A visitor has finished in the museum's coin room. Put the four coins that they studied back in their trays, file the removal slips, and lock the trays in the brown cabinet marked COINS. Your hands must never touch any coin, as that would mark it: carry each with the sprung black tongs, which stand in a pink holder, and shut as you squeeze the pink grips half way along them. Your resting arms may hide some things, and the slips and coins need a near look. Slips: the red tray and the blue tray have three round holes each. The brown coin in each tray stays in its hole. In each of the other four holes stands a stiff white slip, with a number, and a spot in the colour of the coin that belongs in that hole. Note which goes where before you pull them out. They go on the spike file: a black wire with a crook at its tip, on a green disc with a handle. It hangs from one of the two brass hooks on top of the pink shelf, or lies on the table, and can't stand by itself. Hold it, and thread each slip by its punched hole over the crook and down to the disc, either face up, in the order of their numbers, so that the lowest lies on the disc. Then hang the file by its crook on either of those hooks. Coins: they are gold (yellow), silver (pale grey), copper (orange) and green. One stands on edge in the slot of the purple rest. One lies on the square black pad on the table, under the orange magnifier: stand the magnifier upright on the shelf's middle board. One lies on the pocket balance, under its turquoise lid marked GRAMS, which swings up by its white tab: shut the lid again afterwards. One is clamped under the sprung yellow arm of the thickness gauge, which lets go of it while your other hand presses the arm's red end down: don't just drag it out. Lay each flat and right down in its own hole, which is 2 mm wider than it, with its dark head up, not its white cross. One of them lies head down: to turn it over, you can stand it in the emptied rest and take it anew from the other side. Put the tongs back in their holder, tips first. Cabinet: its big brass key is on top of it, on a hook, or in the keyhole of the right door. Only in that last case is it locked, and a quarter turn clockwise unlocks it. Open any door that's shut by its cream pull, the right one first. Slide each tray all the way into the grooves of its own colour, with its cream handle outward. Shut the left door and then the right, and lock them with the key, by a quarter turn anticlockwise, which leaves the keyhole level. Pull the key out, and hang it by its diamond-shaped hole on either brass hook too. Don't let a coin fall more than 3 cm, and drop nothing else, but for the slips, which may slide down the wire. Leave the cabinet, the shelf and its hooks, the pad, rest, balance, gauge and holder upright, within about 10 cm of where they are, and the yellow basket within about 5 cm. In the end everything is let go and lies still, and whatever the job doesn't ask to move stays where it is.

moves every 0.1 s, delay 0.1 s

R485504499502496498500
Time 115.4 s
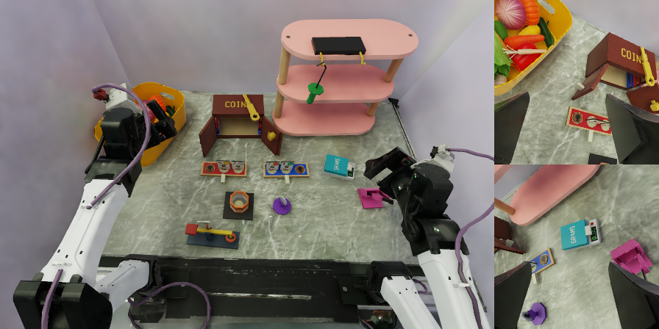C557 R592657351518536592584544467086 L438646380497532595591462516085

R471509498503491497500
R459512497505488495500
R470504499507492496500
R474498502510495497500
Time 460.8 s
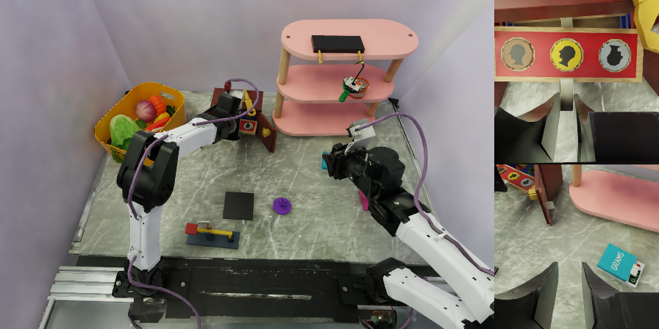C557 R558657365467525591594498535026 L487693412514569571598498482014

L500500505
L501500505499498500490
L501500505
L501500505
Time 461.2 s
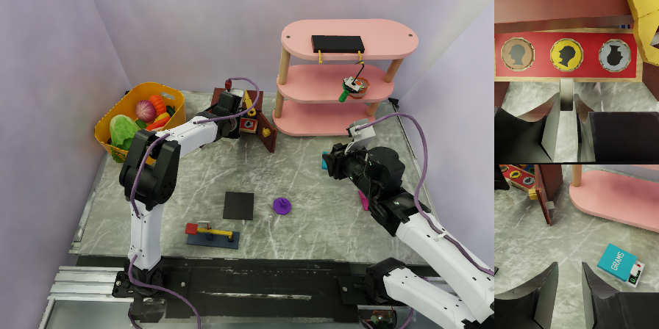C557 R558657365467525591594498535026 L488693415514569571598498482014

L501500504499497500490
L501500505499496500490
L501500506499496500490
L501500507499496500490
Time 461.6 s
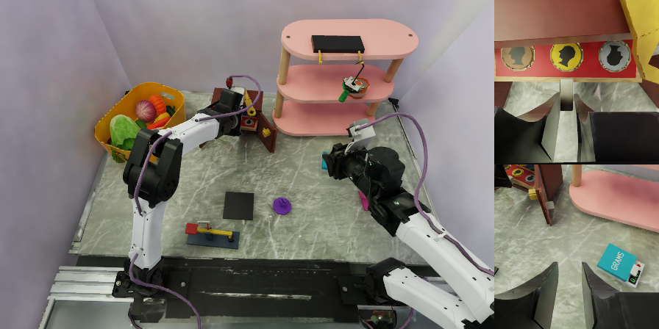C557 R558657365467525591594498535026 L488693416513569571599499483014

L502500508500495499490
L502501510501495499490
L502501509502496499490
L502501509502496499490
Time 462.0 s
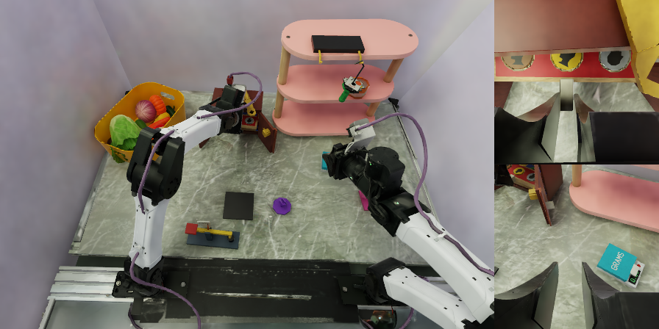C557 R558657365467525591594498535026 L489693418511570570599499485014

L501500509501496499490
L502500510501496499490
L502500510501496499490
L502500507501496499490
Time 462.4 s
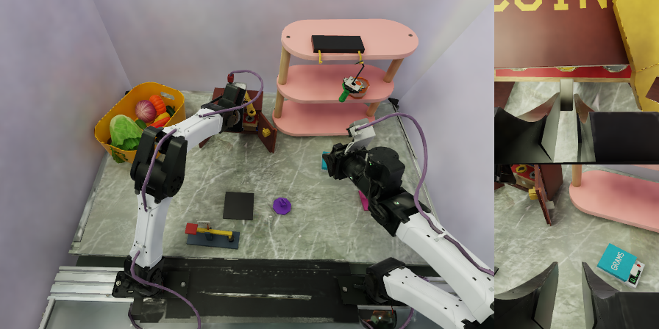C557 R558657365467525591594498535026 L489693421510570571599499487014

L501500505501497499490
hold
hold
hold
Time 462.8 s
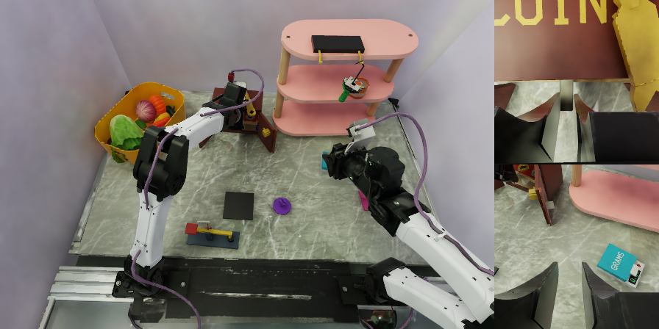C557 R558657365467525591594498535026 L489693422509569572599499488014

hold
L501500499500498499514
L501500499500498499513
L501500500500498500511
L501500499
L502501499
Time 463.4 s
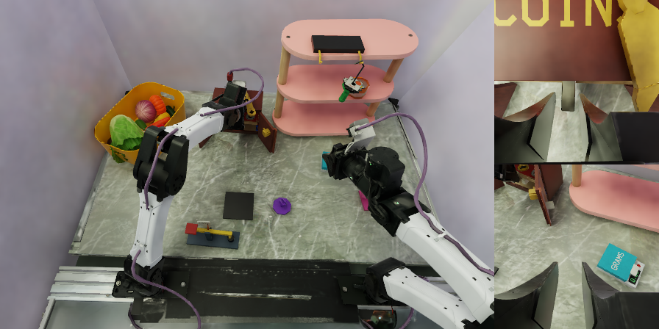C557 R558657365467525591594498535026 L489692423508568573600498491026

L501503497
L500503493503501500500
L500503489507501500500
L499503484515500499500
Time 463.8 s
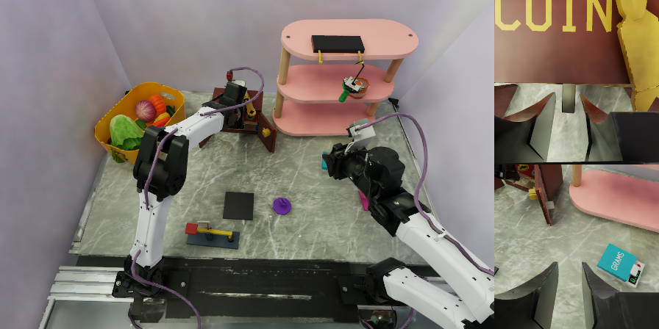C557 R558657365467525591594498535026 L488695422507568573600499492026

L500492482522500498500
L503474487531500497500
L504462495537501496500
L506458500538501495491
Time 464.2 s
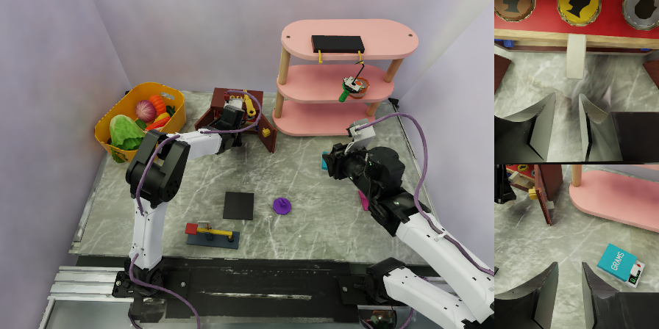C557 R558657365467525591594498535026 L486702414507558581600500492026

L505461500536501496491
L505463502530501496484
L504464502525501497490
L504466505519501498487
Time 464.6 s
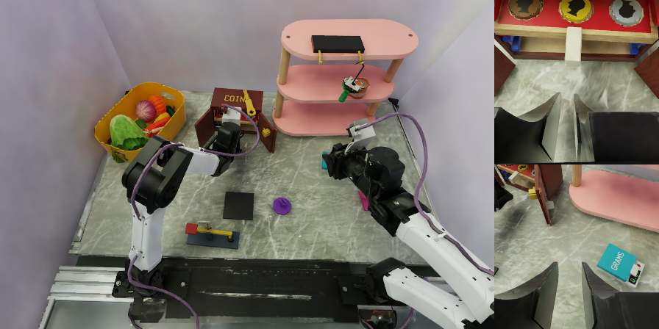C557 R558657365467525591594498535026 L487699413508536593600498492005

L503472505513501499500
L502480504508501500500
L502487503505502501500
L502489503504502501500
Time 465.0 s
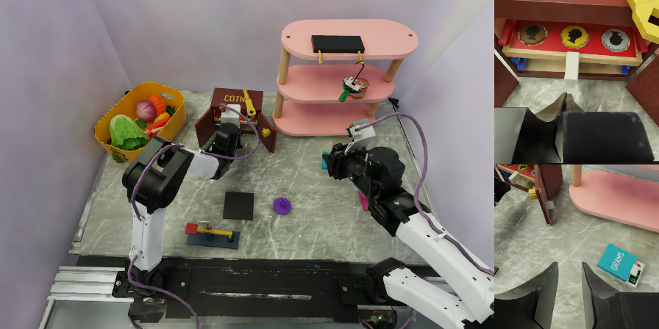C557 R558657365467525591594498535026 L487694415508528596600496492000

L502489504504502501500
L502490505504502501500
L503490506503502501500
L503491505503502501500
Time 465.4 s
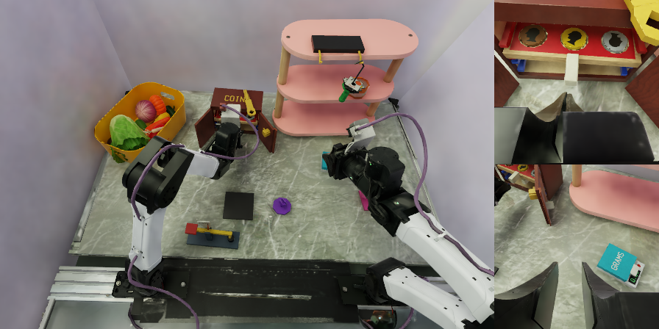C557 R558657365467525591594498535026 L487693416508528596600496492000

L504492505503502501500
L503496502502502502500
L502497502502502502500
L502497502502502502500
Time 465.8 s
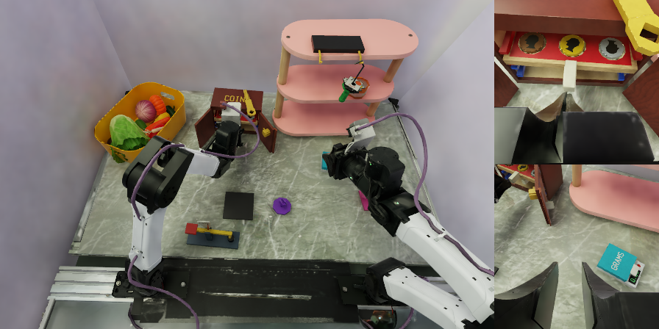C557 R558657365467525591594498535026 L488692417509527596600496492000

L502497502
L502496501
L502496501
L502497501
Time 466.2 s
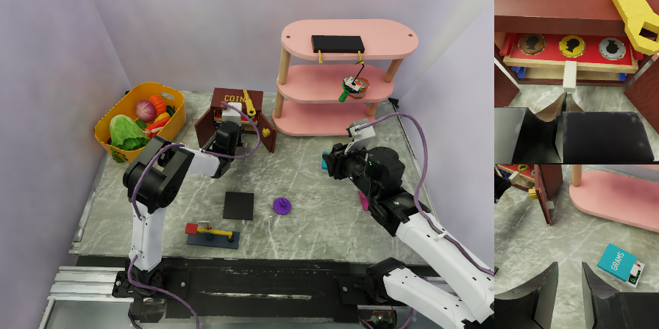C557 R558657365467525591594498535026 L488692417509526596600498491000

L502498500
hold
hold
hold
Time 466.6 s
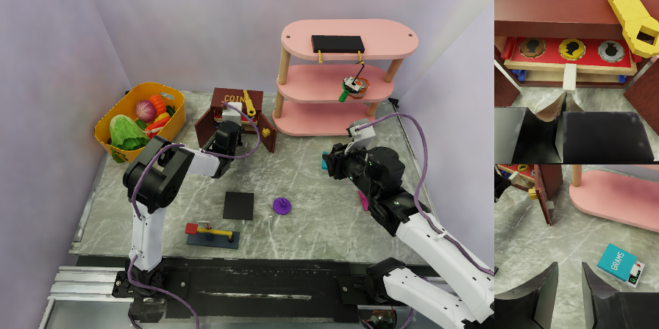C557 R558657365467525591594498535026 L488691417509525596600498491000

hold
L501502501
L502504502499501499500
L502505503
L502506503
L503506503
L502505505
L502502507
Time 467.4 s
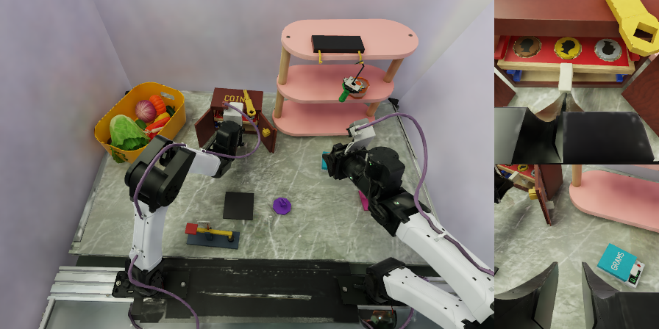C557 R558657365467525591594498535026 L489693418511526596599498490000

L502501508
L501501509
L500502509
L499503510
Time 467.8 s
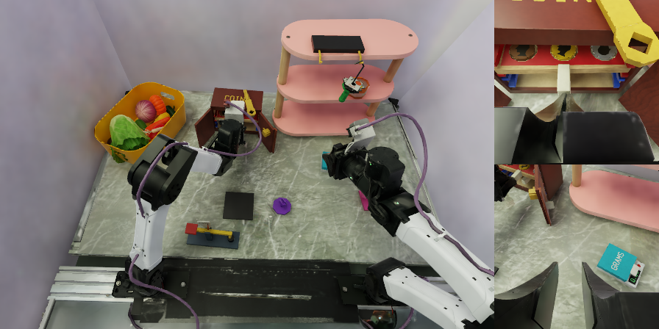C557 R558657365467525591594498535026 L491692420511524596599497489000

L497505510
L496506510
L496507510497499501500
L496509506497499502500
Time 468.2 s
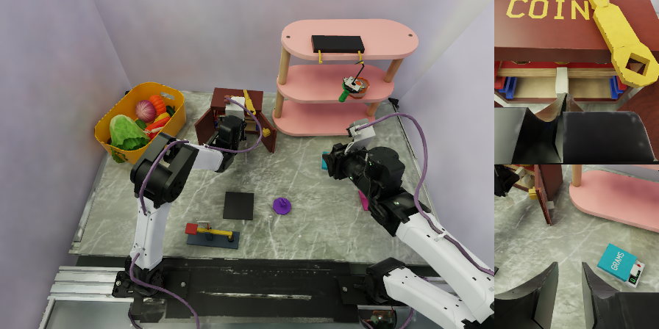C557 R558657365467525591594498535026 L491690424511522597599496489000

L496509506496500502500
L496510505496500502500
L496510504496500502500
L495511504496499502500
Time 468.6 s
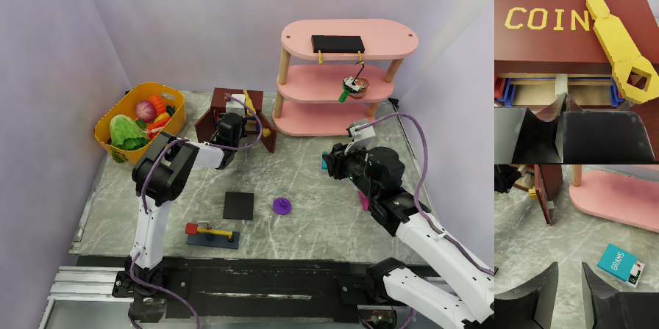C557 R558657365467525591594498535026 L492690426512521597599496489000

L496512503496499502500
L496511503496499502500
L495511503496499502500
L495511502496499502500
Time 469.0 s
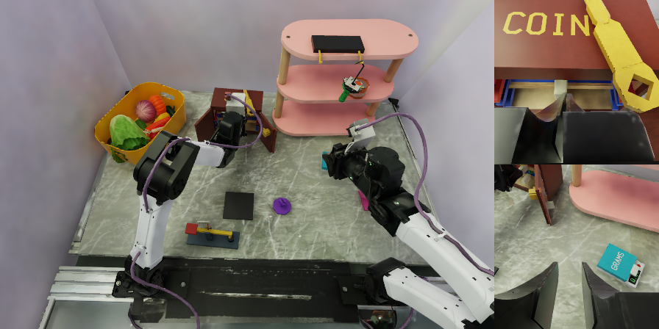C557 R558657365467525591594498535026 L492690427512521597599496489000

L495511502496499502500
L495511501496499502500
L495511501496499502500
L495511501496499502500
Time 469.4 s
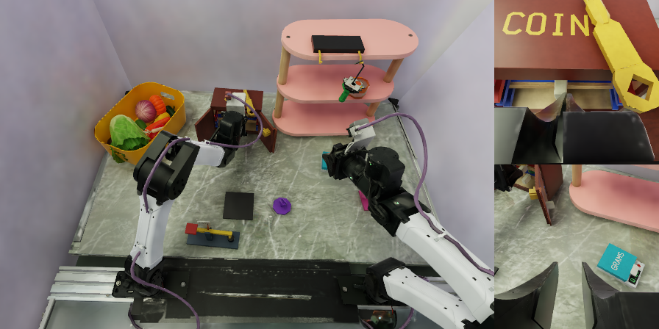C557 R558657365467525591594498535026 L492690427512522597599496489000

L495511501496499502500
L495511501496499502500
L495511500497499501500
L495510499497500501500
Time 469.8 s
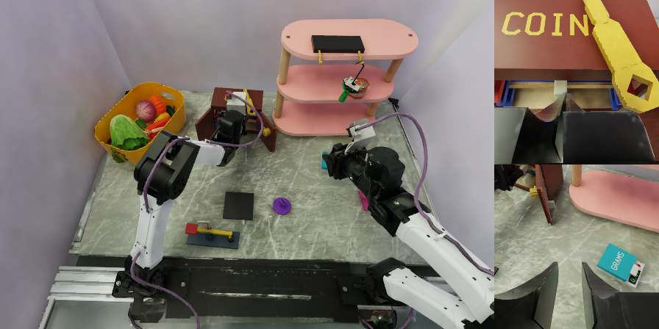C557 R558657365467525591594498535026 L492690428511523597599497489000

L495510498497500501500
L495509498
L495509498
L495509498
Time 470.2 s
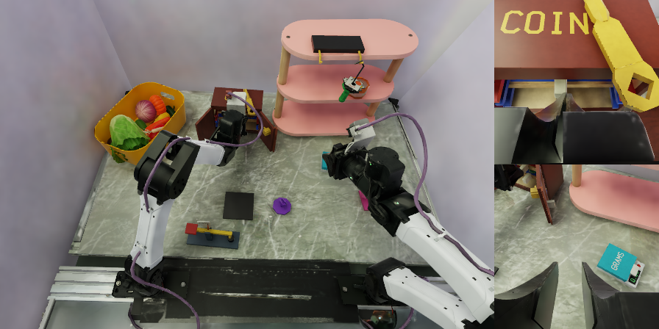C557 R558657365467525591594498535026 L492690428512523597599496488000

L495509498
L496505498
L501495498
L506490497
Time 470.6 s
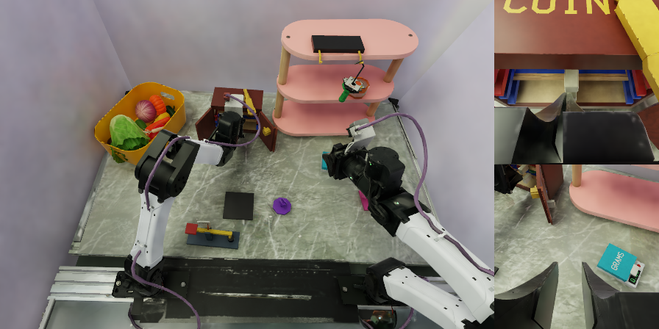C557 R558657365467525591594498535026 L489695428510527596600498490000

L506490498
L504491498
R490497507503501493500 L502492489
R481494513506501485500 L502494480
R476492518509502481504 L500490466
R477481521513503481500 L500481460503500498500
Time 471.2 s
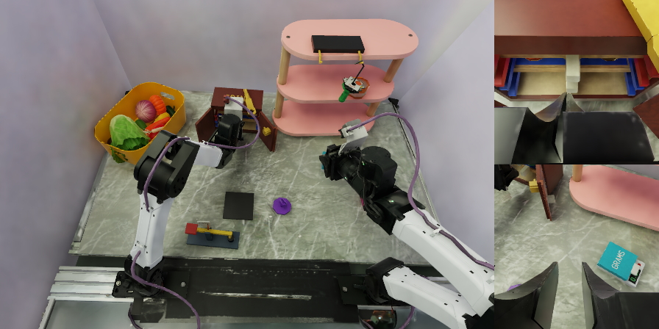C557 R552661367467531589592489538027 L489698423511530595599499489000

R485475521515505484500 L498473459504499497500
R487472522516506485500 L490464465502499497500
R485476522516505485500 L481464469499500497500
R484480521515504485500 L474470471495501498500
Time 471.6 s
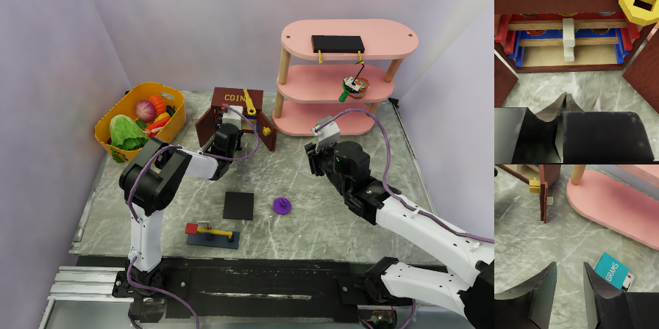C557 R546660372473529592589470535030 L487690411513529595599499487000

R483483520515504484505 L469478471490502500500
R483482520515504485505 L463488471486503501500
R482480520515504486500 L463496472483504502500
R482481520515504486500 L461502474482506503500
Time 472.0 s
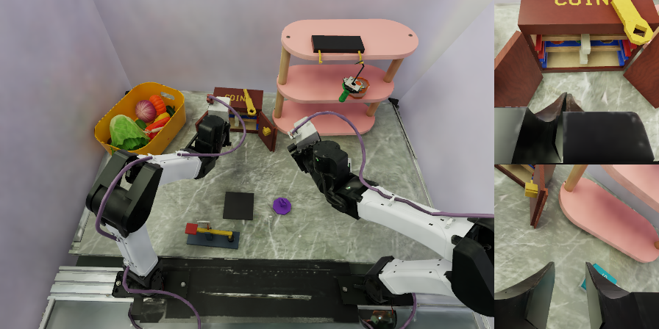C557 R540662376478527594581452533034 L477678406514533593599497486000

R481481520515504486500 L461504477481507504500
R481482519514504486500 L461505481481508505500
R480483519514504486500 L460502487481509504500
R480484518514504486500 L462494493484511503500
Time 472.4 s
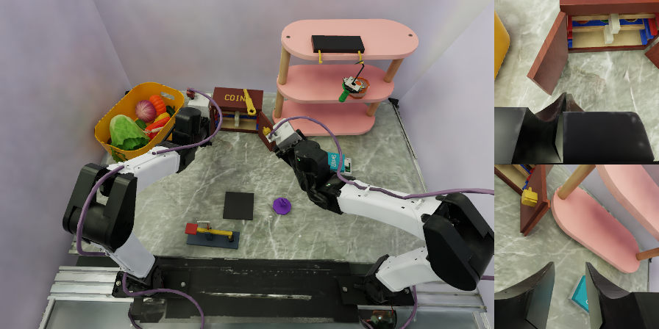C557 R534664381483523596572436528034 L463678402515548586599498483000

R480484518514504486500 L463489497486511503500
R478487518514503484506 L466494504486511503500
R475487520515503482506 L470501512486512503500
R480486516513503486500 L481508512488510502500
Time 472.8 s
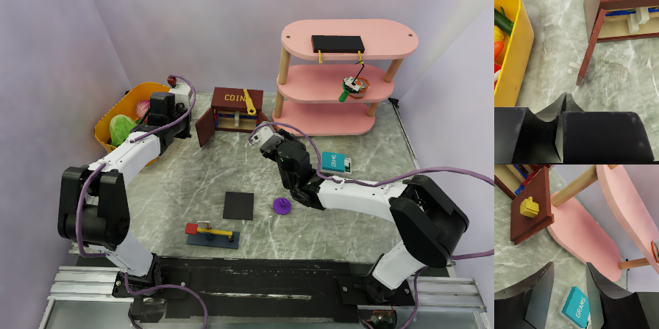C557 R528666386488518598559422522039 L450672406519556581598499478000

R478487516514503485500 L494526517489508501500
R477487517514504484500 L505535520490506501500
R480484514513503488500 L508526520494505500500
R478490515512503486500 L510522528497504500500
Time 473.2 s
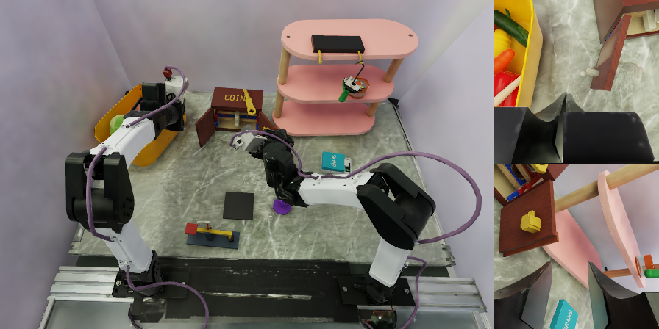C557 R521668392491512599544411515040 L447679412521563575597499474000

R478492514513503484500 L511519531499503499500
R480488513512503488500 L511512528
R477495513512503485500 L509510519
R476497513512503483500 L506505509
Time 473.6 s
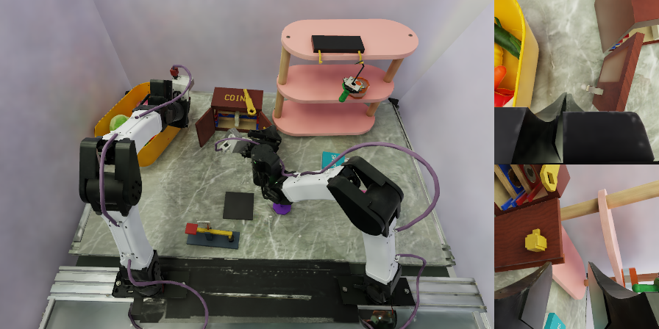C557 R515671396493507600529405508040 L449684418522565573596498473000

R470500518515503481500 L505498508
R468508519515503478500 L505498508
R472509521513503479500 L505498508
R477503521512503483500 L505498507
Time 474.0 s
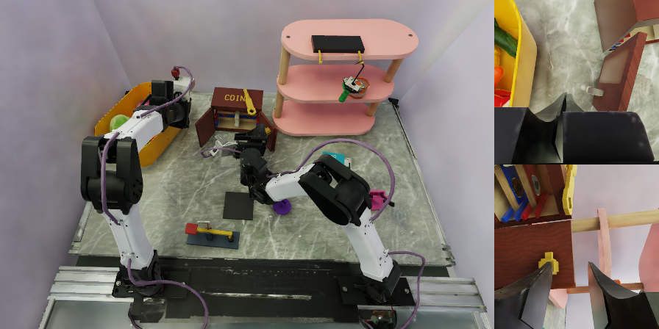C557 R506679403495499600507400499040 L449684419522564573596498473000

R483492518510502488500 L504501504
R490483518508502495500 L503502502
R493482517506501498500 L501502500
R497484518504501500500
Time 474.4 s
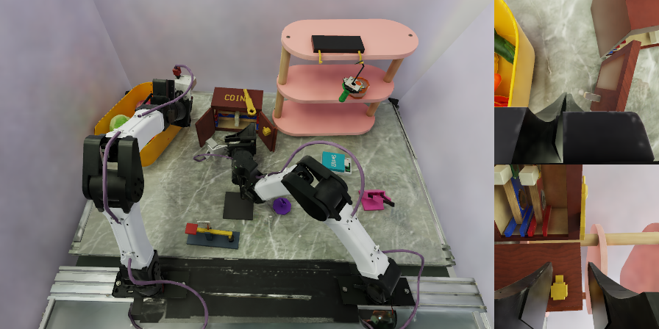C557 R501679408495493600496400493040 L450684420523564574596498472000

R499489518
R500495516
R497498514
R495499513
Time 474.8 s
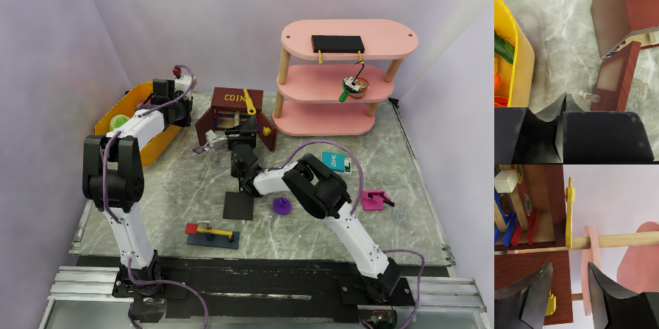C557 R502676412497490599498401490040 L450684420523563574596498472000

R495499511
R495499511
R496499510
R496500510
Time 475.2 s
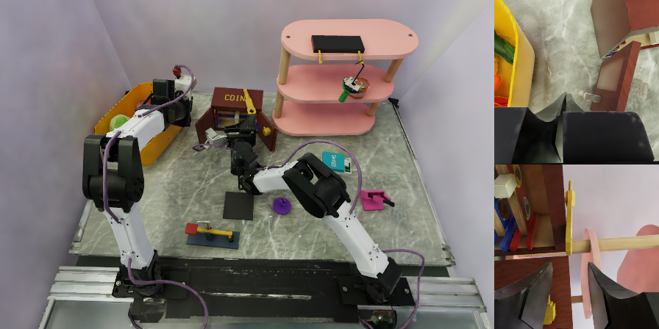C557 R502676414497490599498401490040 L450684420523563574596498472000

R497500508
R497500507
R497499506
R497499505
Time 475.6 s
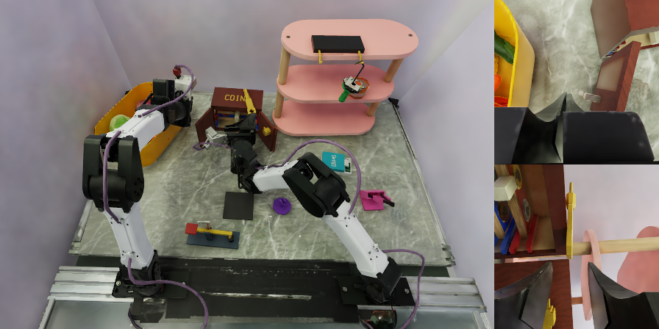C557 R502676415497491600497400491040 L450684420523563574596498472000

R497499505
R497499505
R498499504
R499500503
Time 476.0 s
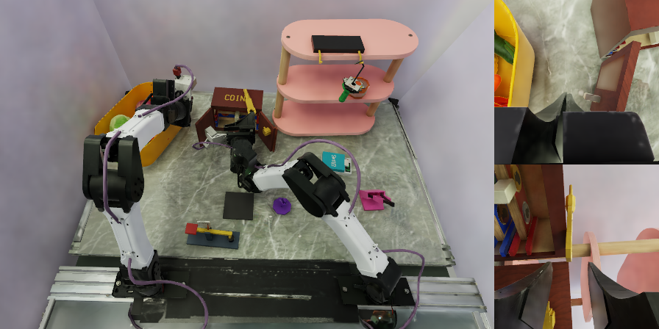C557 R501676416496491599497401490040 L450684420523563574596498472000

hold
hold
hold
hold
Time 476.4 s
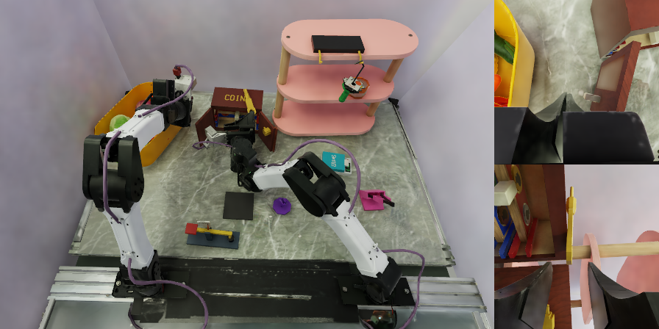C557 R501676416496491600496400491040 L450684420523563574596498472000

hold
R500499503
R500499506
R500499510
R501499512
R501500509
R501500508
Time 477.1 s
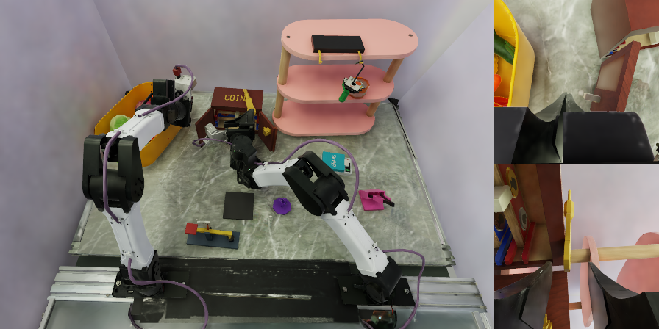C557 R501675419496490599496401490040 L450684420523563574596498472000

R500500507
R498500507
R499500508501500500494
R500501508501500500494
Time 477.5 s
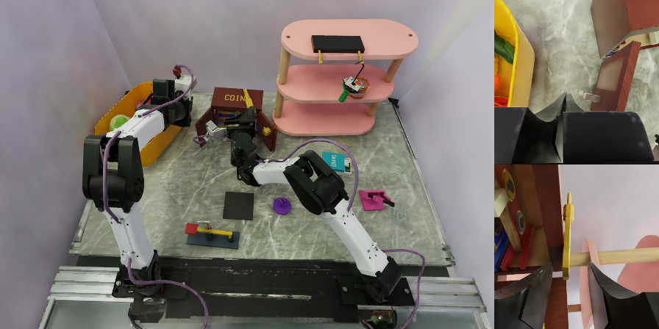C557 R501675421496490599496401490039 L450684420523563574596498472000

R500501507500500500494
R501500506
R500499504
R500498502
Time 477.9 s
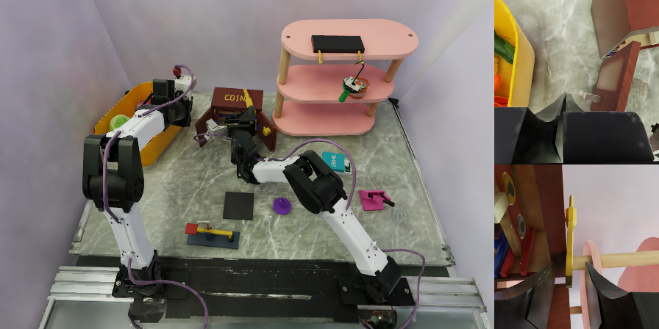C557 R501675423496490599496401490033 L450684420523563574596498472000

hold
hold
hold
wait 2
R500501500500500500467
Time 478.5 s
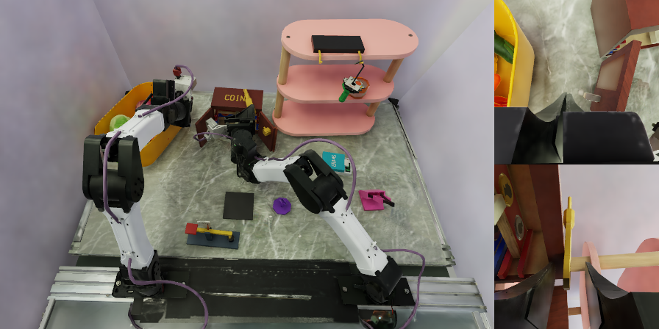C557 R501675424496490599496401490033 L450684420523564574596498472000

R500501500500500500467
R500501500500500500479
hold
hold
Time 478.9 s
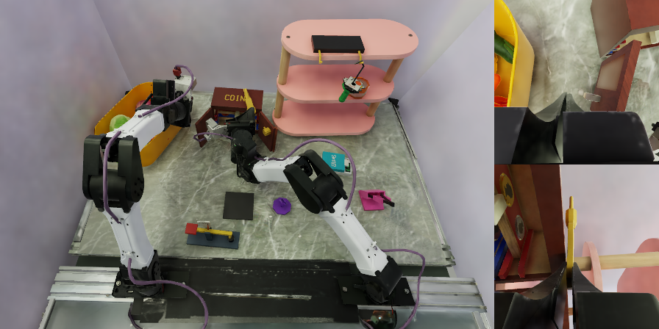C557 R501675424496490599496401490005 L450684420523564574596498472000

hold
R500495500
R500490500
R500477500
R501463500
R501463500
R501464499
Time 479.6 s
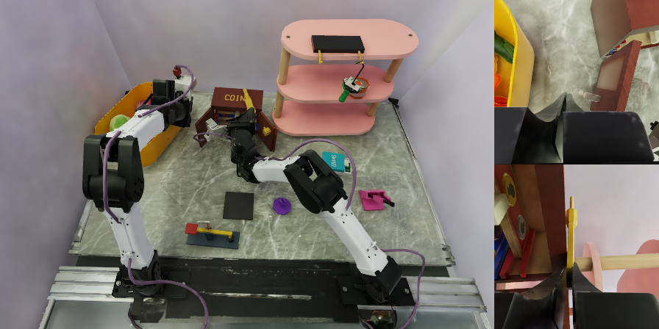C557 R501676424496493600494400493005 L450684420523564574596498472000

R501465499503500503496
R501466498503500504496
R501465498504500504496
R501465498504500504496
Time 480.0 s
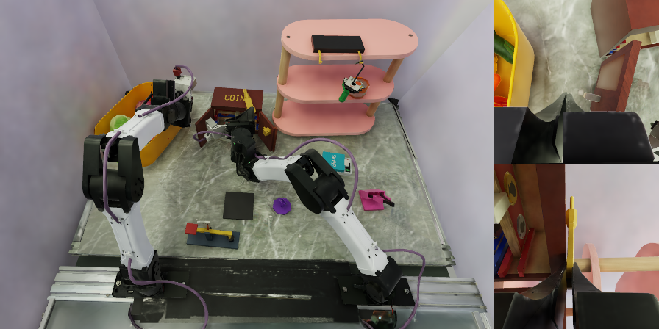C557 R501675424496494600492400494005 L450684420523564574596498472000

R502467498504500504496
R501473499504500504496
R501485499502500503496
R500498500
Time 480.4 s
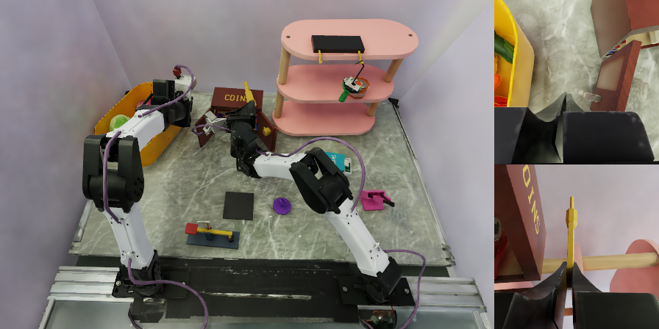C557 R501665424496490599497401490005 L450684420523564574596498472000

R500507500
R500508500
R500508500
R500508500
R500508500
R500508500
R500507500
R500507500
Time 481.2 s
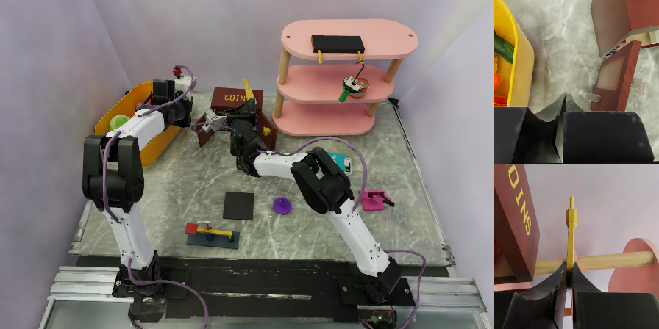C557 R501665424496490599497401489006 L450684420523564574596498472000

R500507500
R505503487499500503496
R511500473499499508496
R515495461498499512496
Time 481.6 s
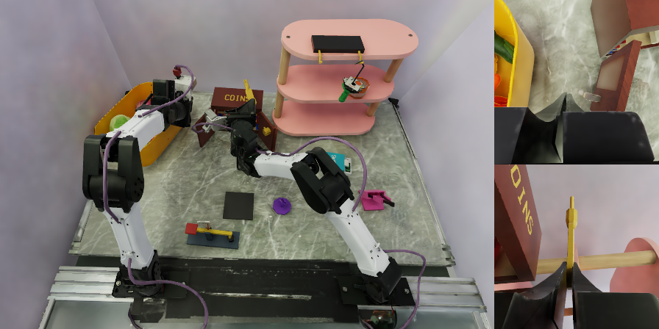C557 R503670422496493600497400493006 L450684420523564574596498472000

R521476457500499519496 L508500496
R520458454503499526496 L515500492
R519456459505500527496 L519499491499500500500
R525466464502501528496 L524494490
